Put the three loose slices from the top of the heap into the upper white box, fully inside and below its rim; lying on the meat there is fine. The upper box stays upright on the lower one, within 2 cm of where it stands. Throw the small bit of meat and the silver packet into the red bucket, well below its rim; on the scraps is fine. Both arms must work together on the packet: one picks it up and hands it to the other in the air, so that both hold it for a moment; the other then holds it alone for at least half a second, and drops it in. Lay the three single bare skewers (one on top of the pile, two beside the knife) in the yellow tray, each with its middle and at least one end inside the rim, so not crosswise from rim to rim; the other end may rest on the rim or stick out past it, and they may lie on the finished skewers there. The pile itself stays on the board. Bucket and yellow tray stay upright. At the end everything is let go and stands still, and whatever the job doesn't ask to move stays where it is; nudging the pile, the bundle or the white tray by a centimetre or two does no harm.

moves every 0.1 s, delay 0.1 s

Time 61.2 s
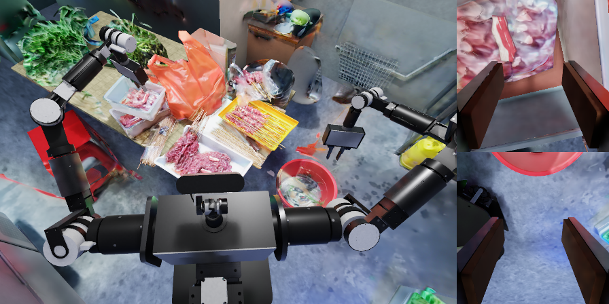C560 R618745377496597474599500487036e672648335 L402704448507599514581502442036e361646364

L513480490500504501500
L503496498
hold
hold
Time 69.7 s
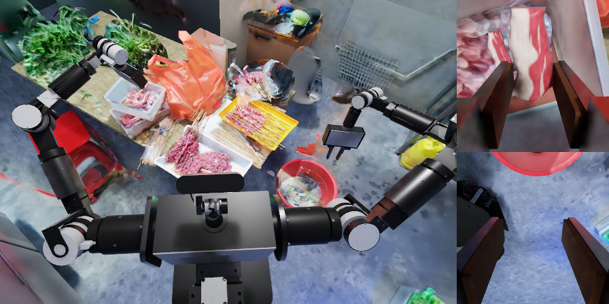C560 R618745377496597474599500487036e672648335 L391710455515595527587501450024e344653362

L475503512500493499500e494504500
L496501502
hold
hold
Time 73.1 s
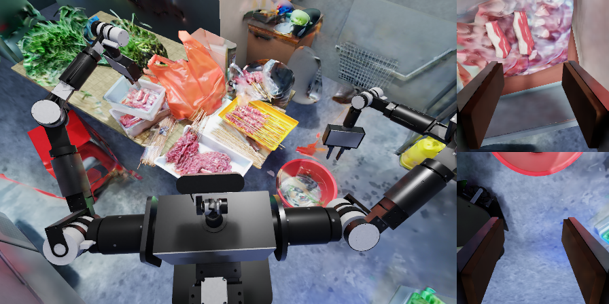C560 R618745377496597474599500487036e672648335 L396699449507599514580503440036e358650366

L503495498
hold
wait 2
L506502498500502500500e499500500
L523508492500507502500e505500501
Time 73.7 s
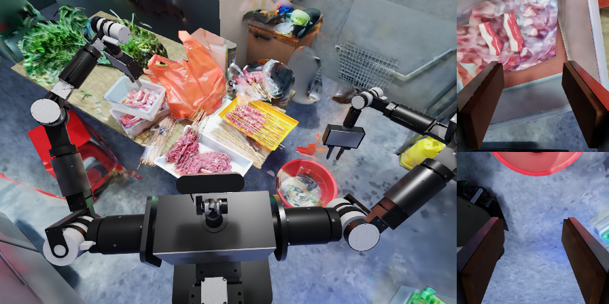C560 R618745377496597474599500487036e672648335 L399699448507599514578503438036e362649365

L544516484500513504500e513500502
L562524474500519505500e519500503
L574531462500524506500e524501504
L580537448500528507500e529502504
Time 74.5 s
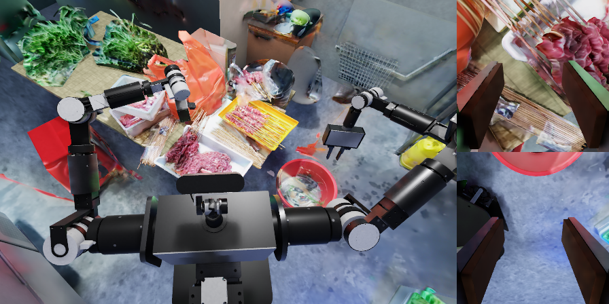C560 R618745377496597474599500487036e672648335 L459727407499599510513510401036e381650368

L540539414498530505500e530506500
L528534420498527504500e526506499
L517528432498522503500e522505499
L509520449498517502500e515504499
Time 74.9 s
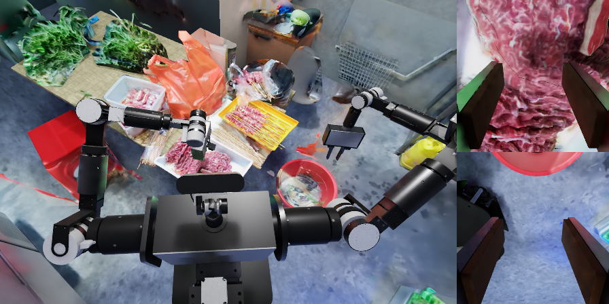C560 R618745377496597474599500487036e672648335 L473743373497600508472507404036e392652369

L504512470499510501500e509502499
L501504490500503500500e502501500
hold
hold
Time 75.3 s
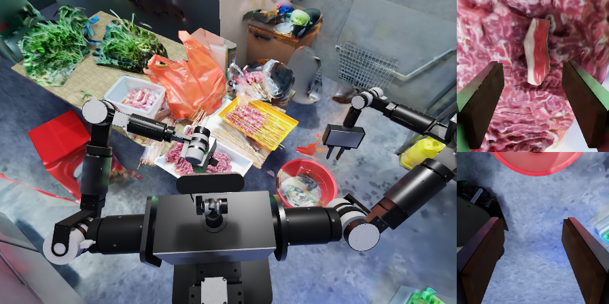C560 R618745377496597474599500487036e672648335 L475746366497600507464506407036e396654369

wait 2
L500509500e501504502
L500525500e504512506
L499527499e504513506
L499514498e502507503
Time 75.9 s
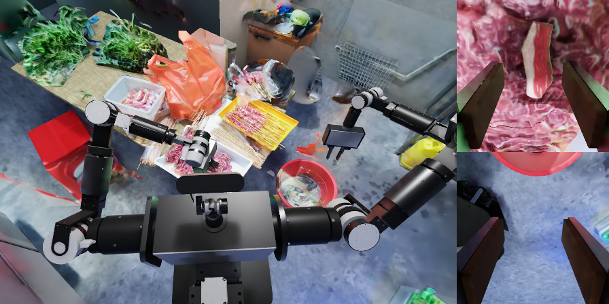C560 R618745377496597474599500487036e672648335 L475753365497600507464506407036e396656370

L499503499
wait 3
L500501500
L500502500
hold
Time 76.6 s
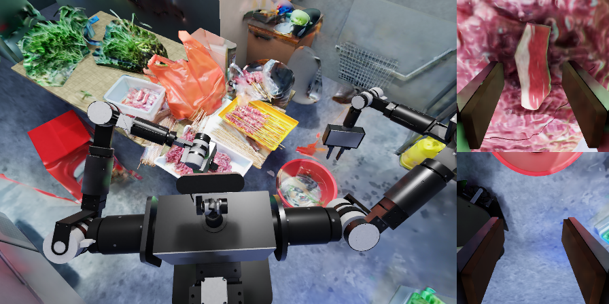C560 R618745377496597474599500487036e672648335 L475754365497600507464506407036e397658371

L500501500
L500502500
hold
L500502500
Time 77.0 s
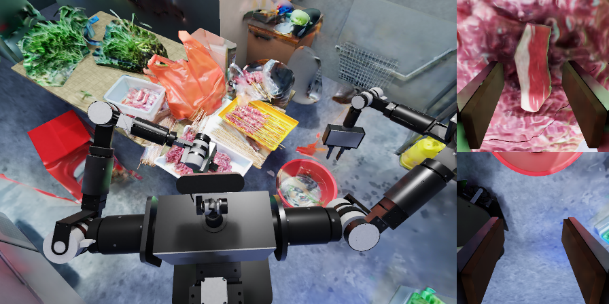C560 R618745377496597474599500487036e672648335 L475755365497600507464506407036e397658371

L500502500
L500502500
L500502500
L500502500
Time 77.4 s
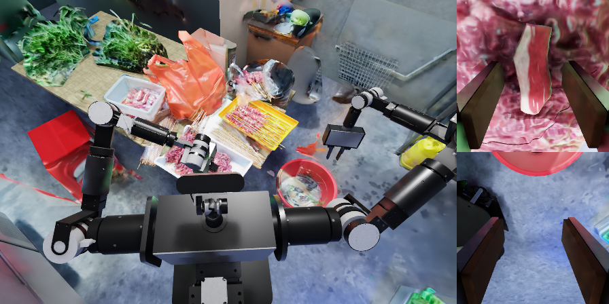C560 R618745377496597474599500487036e672648335 L475756365497600507464506407036e397658371

Le500506503
L500502500e500507503
L501503500
hold
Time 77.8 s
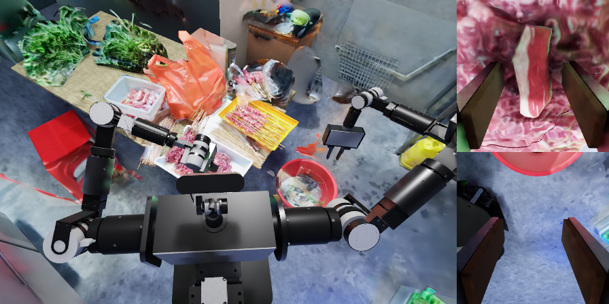C560 R618745377496597474599500487036e672648335 L475756365497600507464506407036e397660372

L500501500
L500502500
hold
L500502500
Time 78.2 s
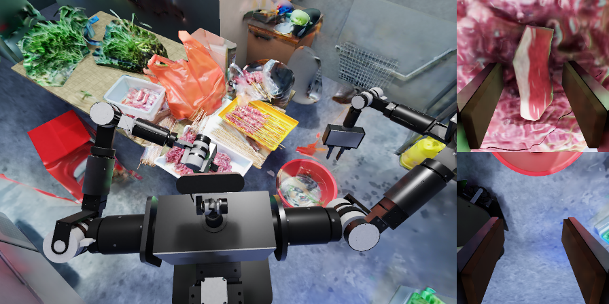C560 R618745377496597474599500487036e672648335 L475757365497600507464506407034e397660372

L500500500
L500500500
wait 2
L500500500500500500495
L500500500500500500495
L500500500500500500492
L500500500500500500492
L500500500500500500492
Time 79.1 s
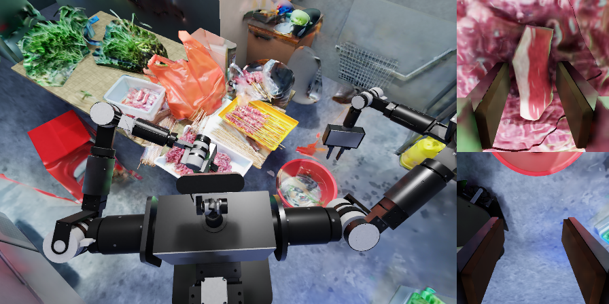C560 R618745377496597474599500487036e672648335 L475757365497600507464506407026e397660372

L500500500500500500492
L500500500500500500492
L500500500500500500492
L500500500500500500492
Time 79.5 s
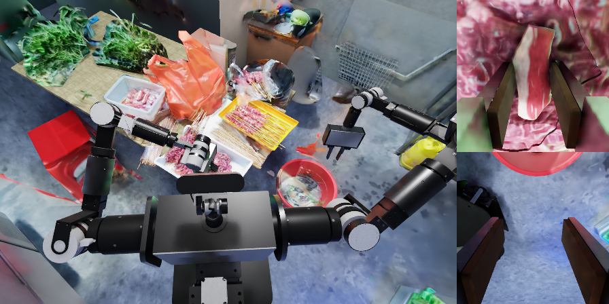C560 R618745377496597474599500487036e672648335 L475757365497600507464506407020e397660372

L500500500500500500495
L500500500500500500506
L498489501500498499500
L497477501500495499500
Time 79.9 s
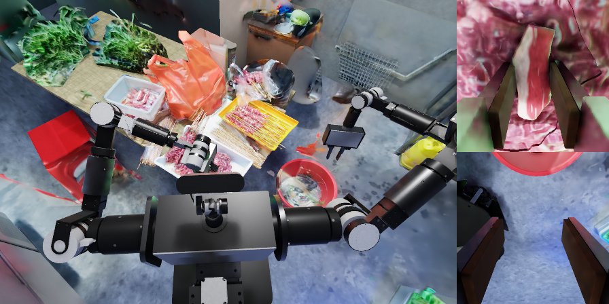C560 R618745377496597474599500487036e672648335 L474754365498600507466506406020e394657371

L489464504501492498500
L482455507501490497500
L477453509501490497500
L474454510501490497500
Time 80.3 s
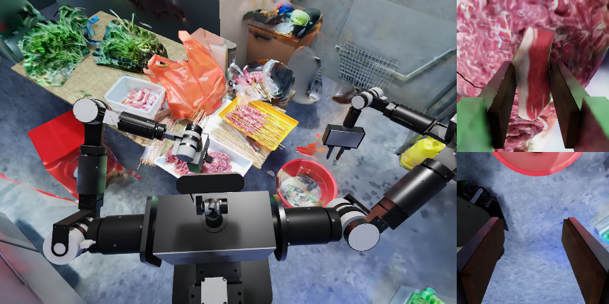C560 R618745377496597474599500487036e672648335 L467737368500600508478508403020e385651368

L472457511500490497500
L470458512500489496500
L469459511501489496500
L468459512501490497500
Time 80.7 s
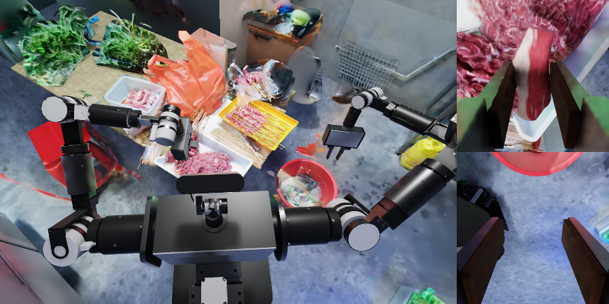C560 R618745377496597474599500487036e672648335 L454719372503600509495509401020e368643362

L468460512501490497500
L467460512501489497500
L482477507500494498500
L497495501
